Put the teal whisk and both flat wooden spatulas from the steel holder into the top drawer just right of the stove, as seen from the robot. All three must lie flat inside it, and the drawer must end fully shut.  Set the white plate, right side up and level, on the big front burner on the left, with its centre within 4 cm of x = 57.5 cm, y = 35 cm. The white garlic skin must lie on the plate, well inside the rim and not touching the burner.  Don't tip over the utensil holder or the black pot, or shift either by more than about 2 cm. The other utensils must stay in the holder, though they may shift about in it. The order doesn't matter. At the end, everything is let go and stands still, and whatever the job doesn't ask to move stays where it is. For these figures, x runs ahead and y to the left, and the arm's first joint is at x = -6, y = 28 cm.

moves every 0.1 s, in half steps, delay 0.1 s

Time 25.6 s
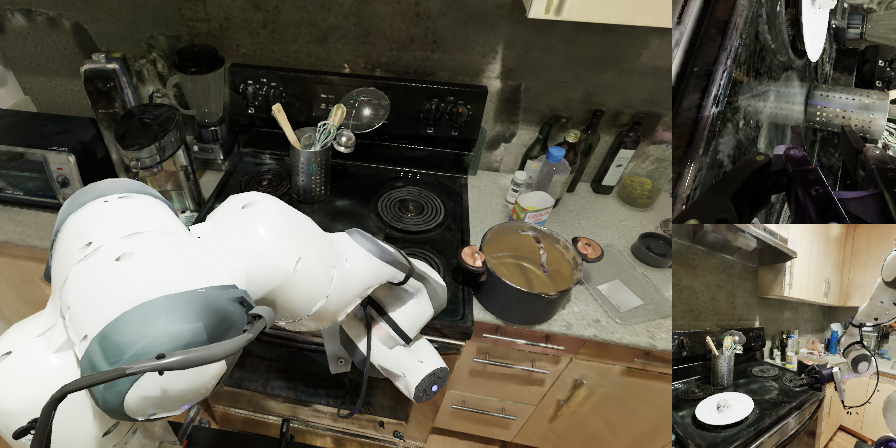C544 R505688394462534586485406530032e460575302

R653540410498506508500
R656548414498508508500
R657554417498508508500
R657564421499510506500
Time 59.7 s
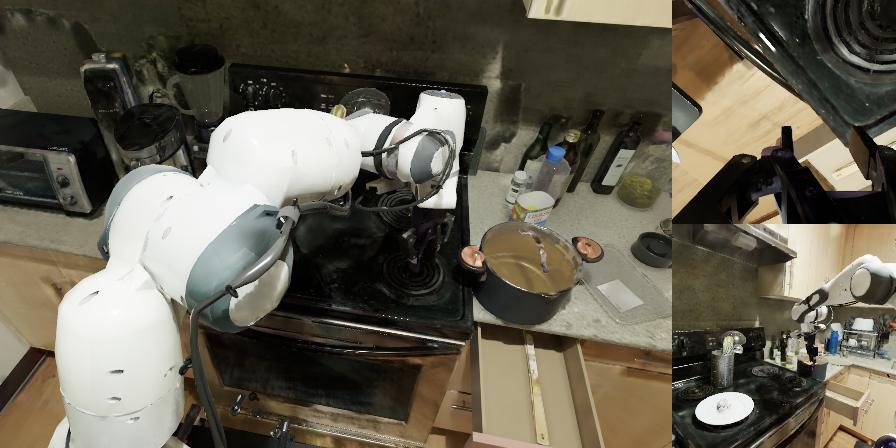C544 R539672399505598480575509566047e460581322

R418446617503450461500
R421450623507450458505
R423452629508450456505
R427454634510448456506
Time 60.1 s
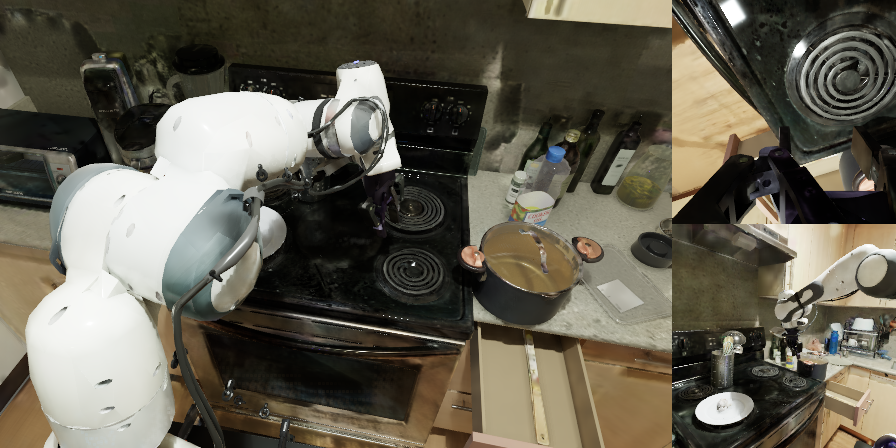C544 R526666416525596486557497582051e453579321

R427456638511448454500
R430458642514448453505
R431460644516448454500
R430462649517448452505
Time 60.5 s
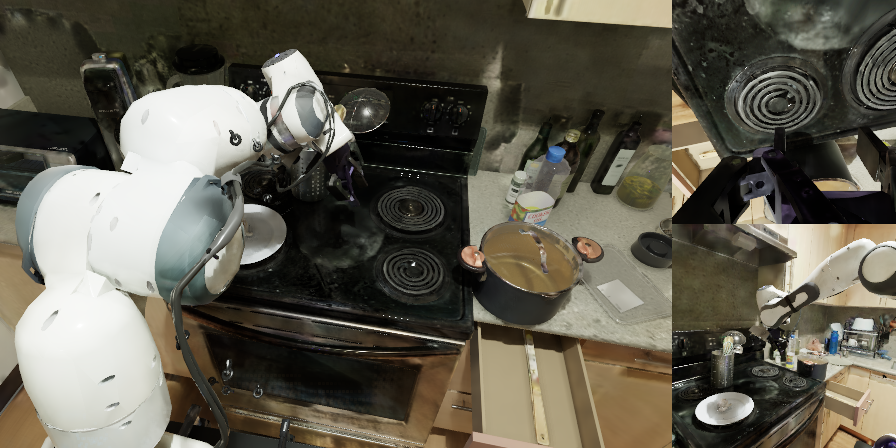C544 R509659439548587505524481595058e448578322

R430464653519446453500
R431470660519448453500
R432474663518448455500
R439474658518452458505
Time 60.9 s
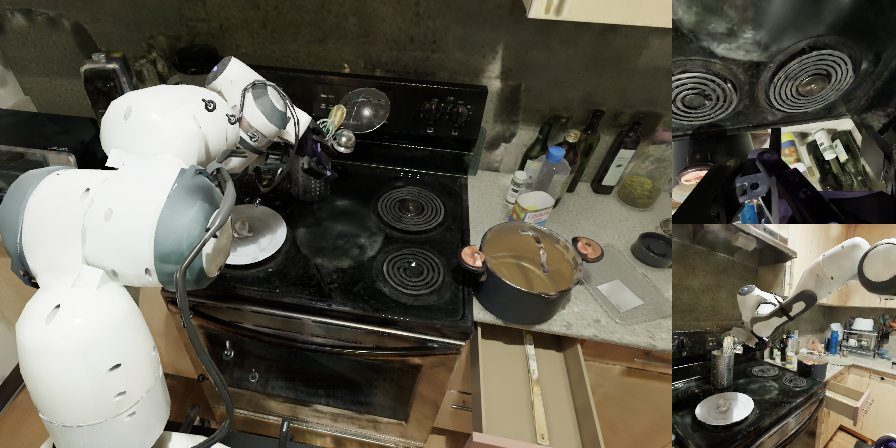C544 R495655459561574528490471595061e444579325

R444472656518454459505
R455472646517460464505
R461472634515464467500
R473474617515472472500
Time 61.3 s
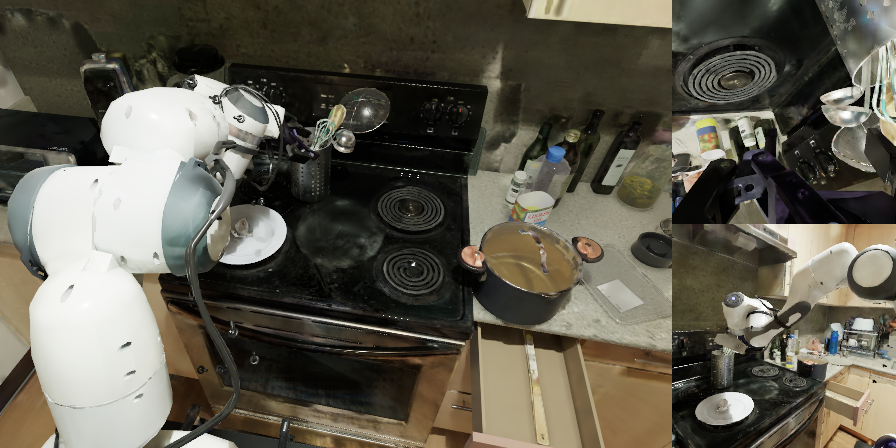C544 R484652477564560548463469588067e442582331

R479476605513476475500
R492480587512484482500
R498482574510488485500
R507486558508494489500
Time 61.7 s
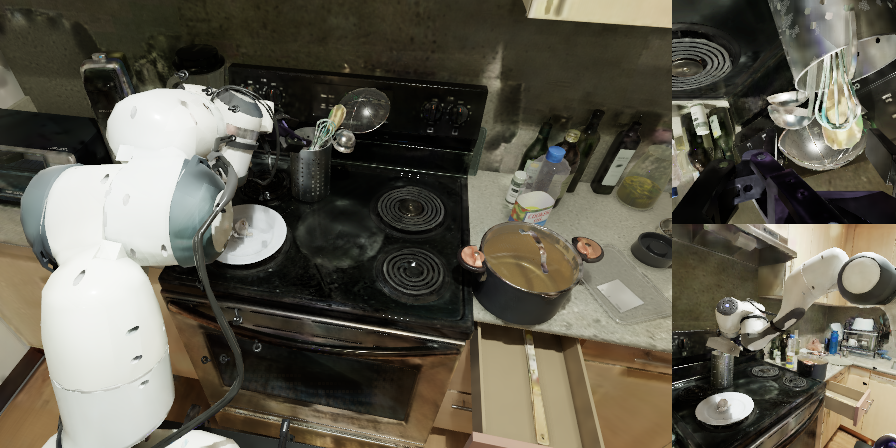C544 R479651485563554556452470583067e442585335

R511486547509496491500
R513488539508498493500
R515488535507500495500
R514490533507500495500
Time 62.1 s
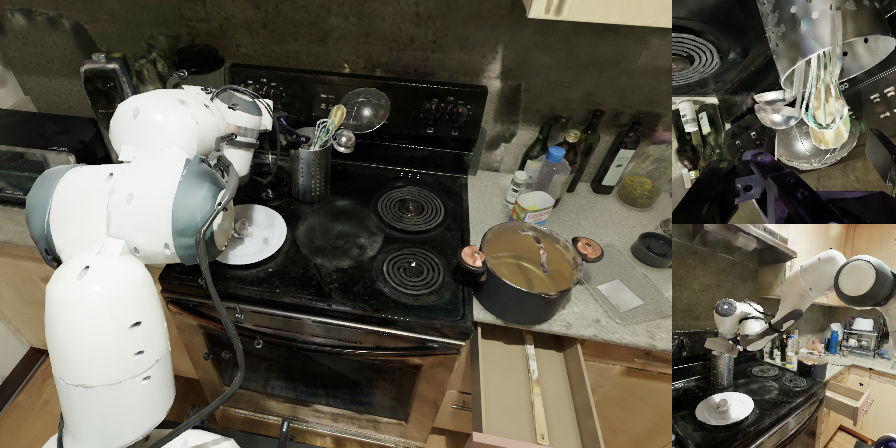C544 R479650487563552558450471581067e442586337

R514490533507500495500
R513492530506500497500
R508494523
R506492515
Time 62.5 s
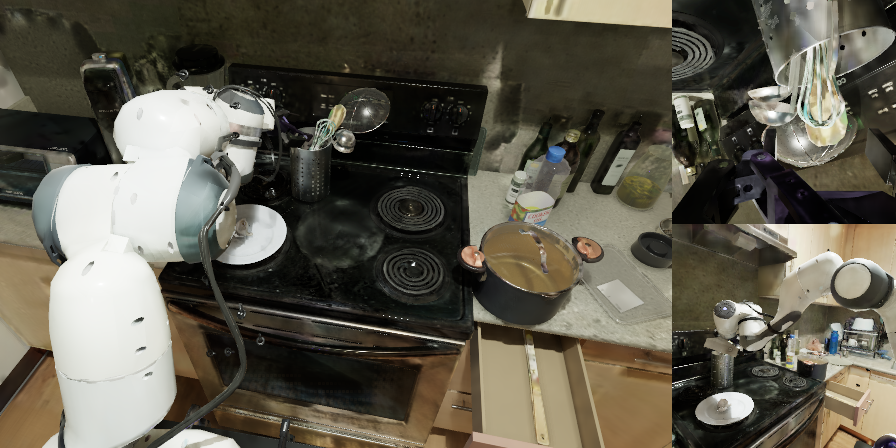C544 R480650490563550559449470581067e442587339

R502494505
R500494500
R500496496
R500500496
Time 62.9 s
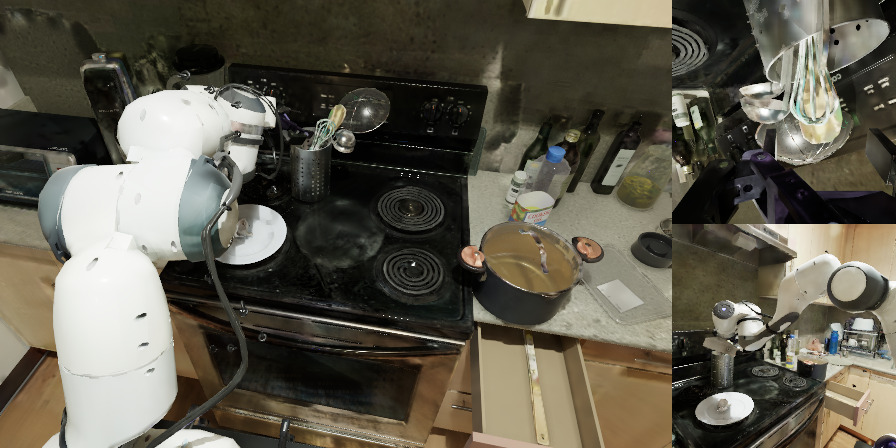C544 R480649492564549560449469580067e442588340

R499500493
R499500493
R499500493
R499500493
R499500493
R499502493
R499502493
R499502493
R499500493
R501500494
R500498496
hold
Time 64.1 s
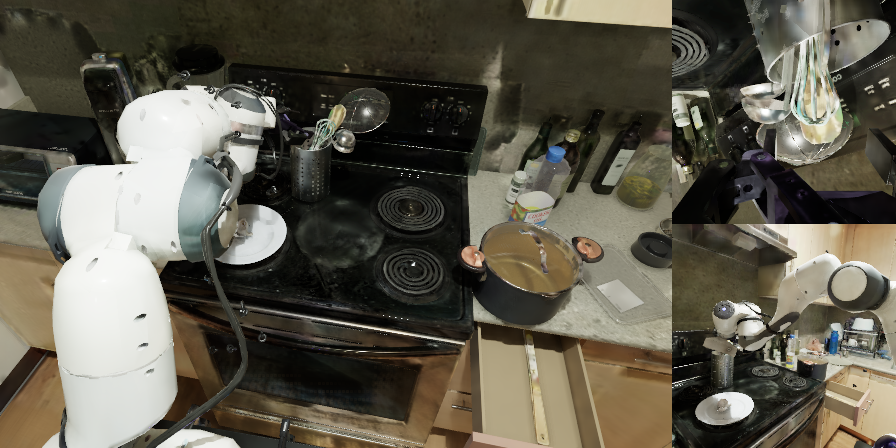C544 R480649492564549559449469580067e442588340

hold
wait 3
R506506510
R511512517498498499500
R525526538496498500500
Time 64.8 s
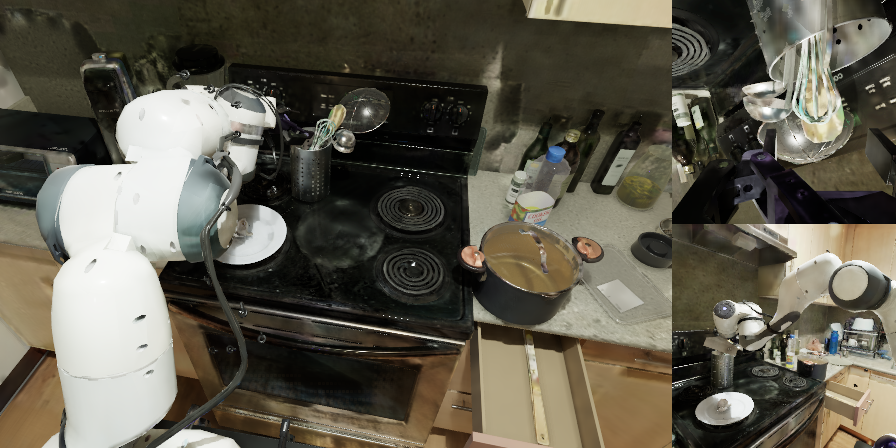C544 R481649491563549559449469580067e442588340

R536540559492496498500
R546548575492496498500
R549554586493496501500
R542548582496496500500
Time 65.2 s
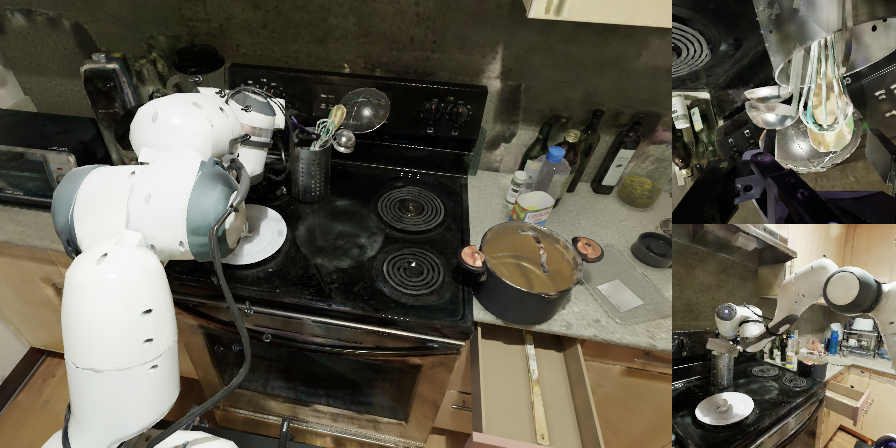C544 R486653494563551559448471581067e444591343

R537542575
R528532565
R523526558
R517520552
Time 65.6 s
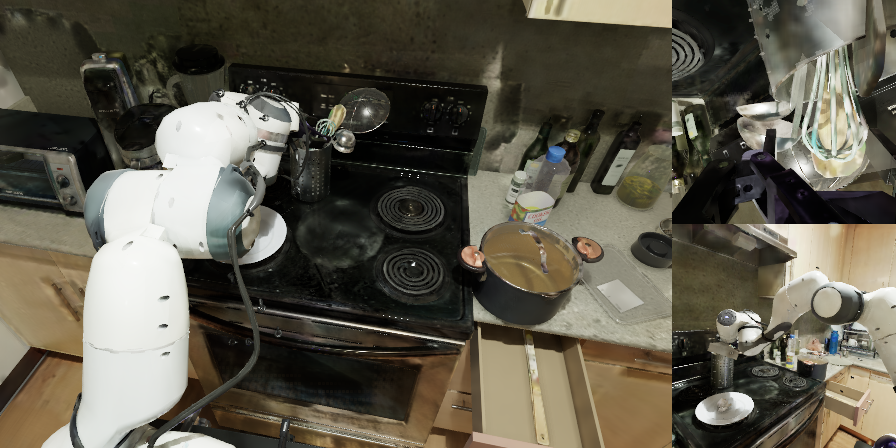C544 R492658501563551559448472580067e447598350

R515520547
R509516539
R504512534
R501510528
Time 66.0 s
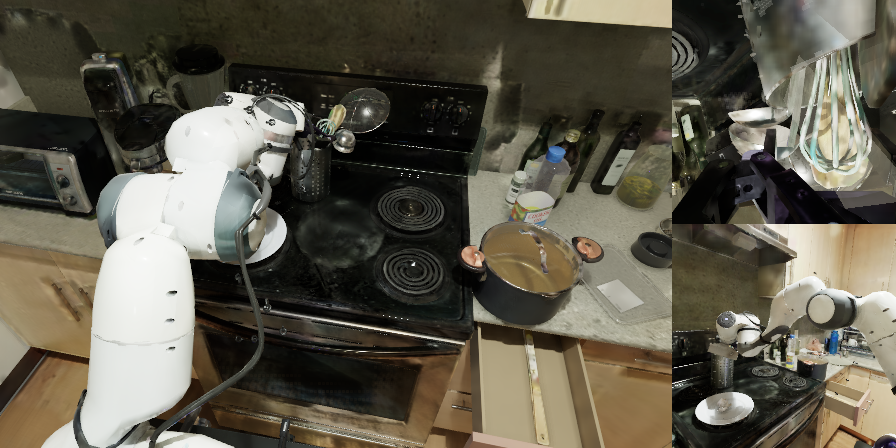C544 R494660504563551559448472580067e448601353

R497508526
R497508523497498501460
R497508521497498501460
R498508520497498501460
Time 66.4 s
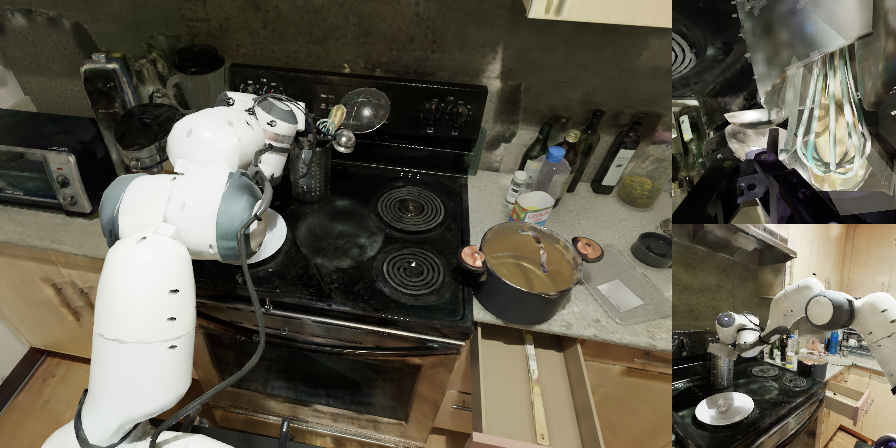C544 R494661505562551559447472580053e448603354

R500504516498500499460
R501500510500500500460
R503496504501500498468
R501496498500502500475
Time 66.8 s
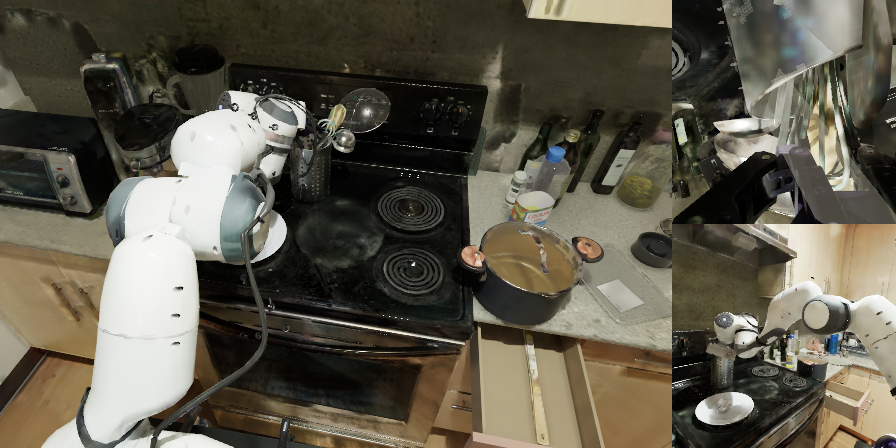C544 R494662508562552559447472580026e448605355

R502496496500502500475
R502496496500502500475
R500498496
R500498496
R500498496
R500498496
R500498496
R500498496
R500498496
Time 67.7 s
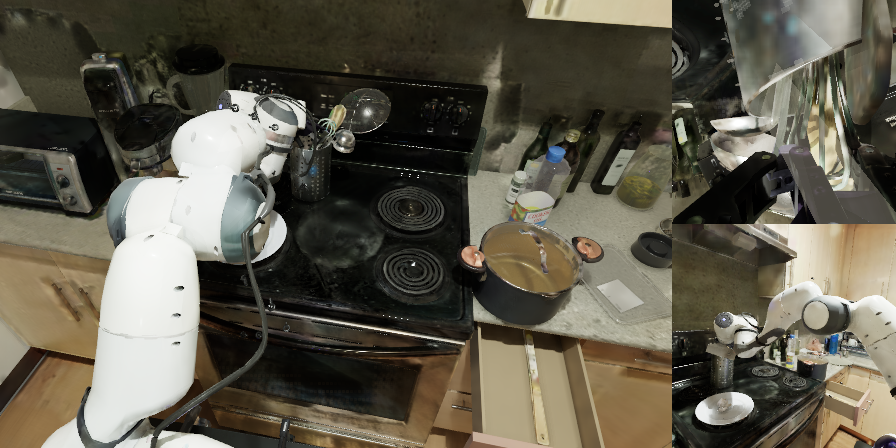C544 R494661508562552559447472580026e448605356

R500498496
hold
hold
hold
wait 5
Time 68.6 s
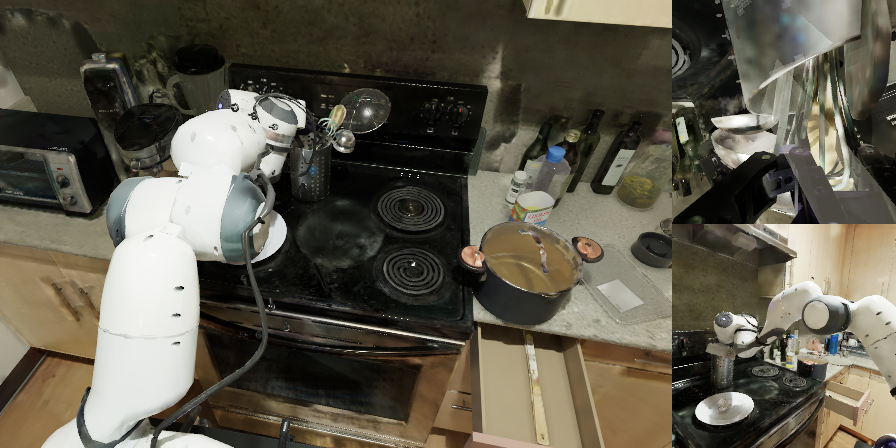C544 R494661508562552559447472580026e448605355

R499502497
R499502497
R505490496
R509478496
R522452494
R533432493
R549404495
R558388498
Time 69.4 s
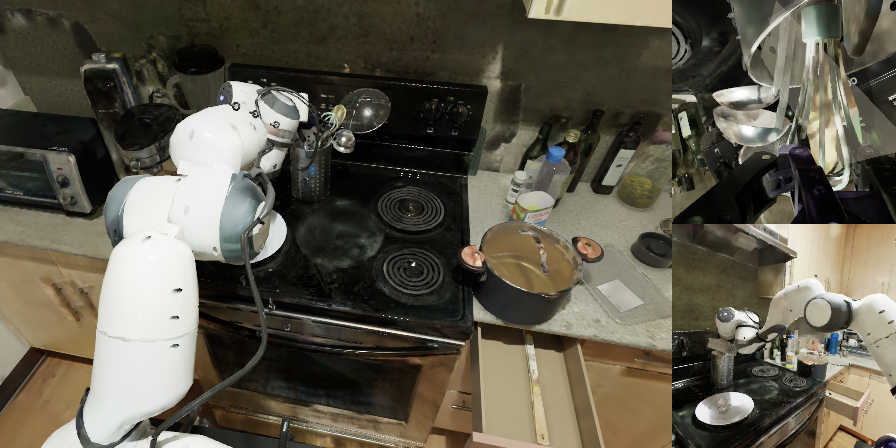C544 R498653506563552558449471581026e449602353

R563376502499496497490
R565374506
R566376509502496496490
R565376510
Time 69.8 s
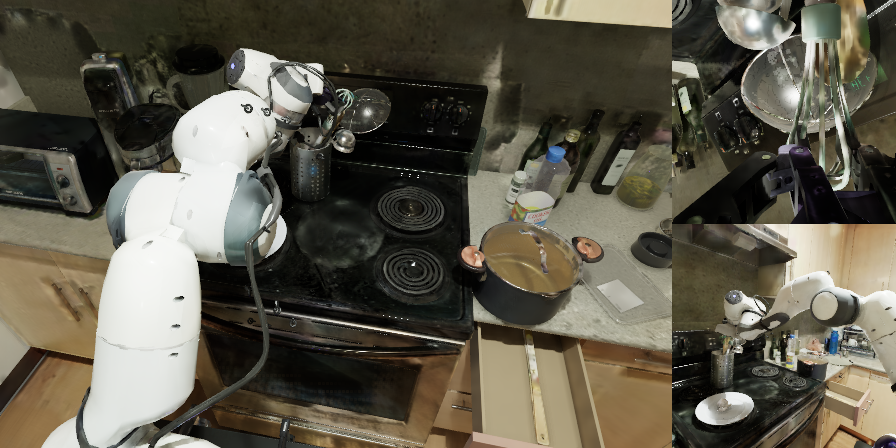C544 R507634505563551559448471581026e453600350

R564382512
R562386511502498496490
R556402514
R550418518
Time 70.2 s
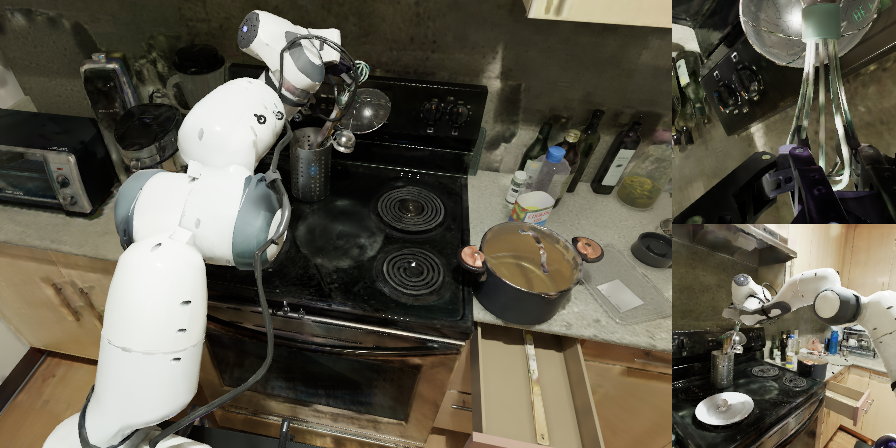C544 R515618503563551559448471581026e455599349

R540444522504496497490
R534462525504496497490
R528482524
R522494523
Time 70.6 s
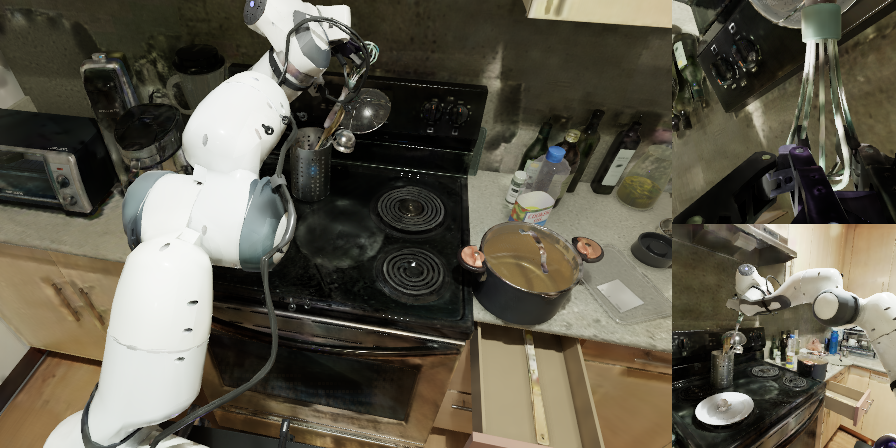C544 R519608503563550559448470580026e457601350

R515500522
R513502518
R513500518
R512496516
